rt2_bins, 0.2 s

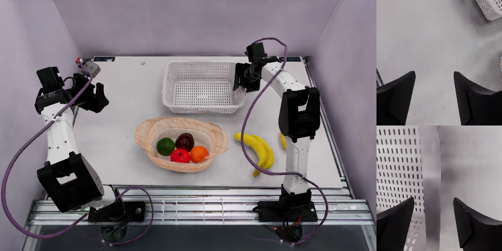R 509 -185 83, 49 17 -86, -2 -98 -20, 57. L 348 364 231, 74 -37 -56, -47 -88 -4, 59. Camera -204 30 933, 52 2 -85, 0 -100 -2

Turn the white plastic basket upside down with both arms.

0 128 126 149 128 128 128 72 135 123 124 133 118 115 76
